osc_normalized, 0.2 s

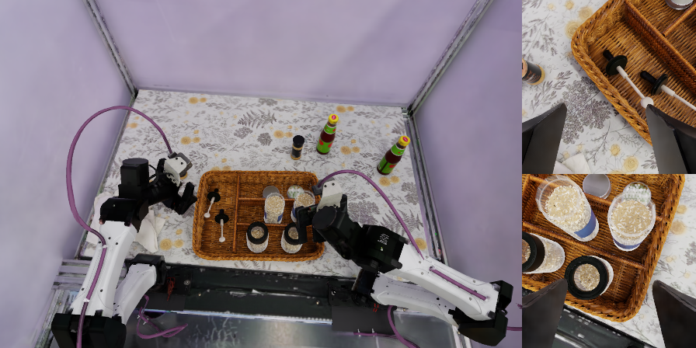R 154 -131 197, 70 34 -62, 38 -92 -7, 81. L 232 232 171, 63 -52 -58, -63 -77 1, 75. Camera -156 2 990, 49 2 -87, 6 -100 2

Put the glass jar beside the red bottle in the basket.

[0.026, -0.086, 0.096, -0.002, 0.002, -0.004, -0.93, 0.000, 0.000, 0.000, 0.000, 0.000, 0.000, -0.78]
